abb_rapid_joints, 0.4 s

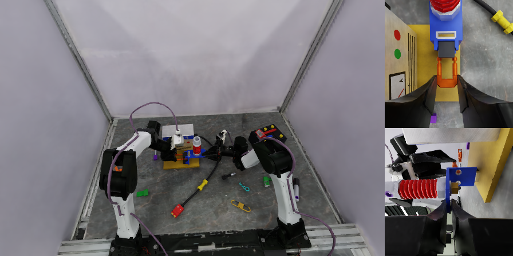R joints 17 134 60 69 -60 87, 390 -11 89, 21 98 -2, -2 -1 -100, 6. L joints -9 114 84 -48 46 74, 390 141 83, 3 -74 -67, -100 -4 -1, 38. Camera -123 67 893, 65 -2 -76, -5 -100 -2
T_ROB_R: MoveAbsJ [17.3,134.4,60.1,69.5,-60.2,86.7], vmax, fine, tool0;
T_ROB_R: g_MoveTo 6.1;
T_ROB_L: MoveAbsJ [-9.2,114.0,83.7,-47.7,46.3,73.6], vmax, fine, tool0;
T_ROB_L: g_MoveTo 37.8;

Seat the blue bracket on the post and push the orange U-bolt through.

T_ROB_R: MoveAbsJ [19.0,134.1,60.7,67.5,-58.4,85.6], vmax, fine, tool0;
T_ROB_R: g_MoveTo 0.0;
T_ROB_L: MoveAbsJ [-11.1,114.6,83.7,-45.4,46.3,70.9], vmax, fine, tool0;
T_ROB_L: g_MoveTo 0.0;
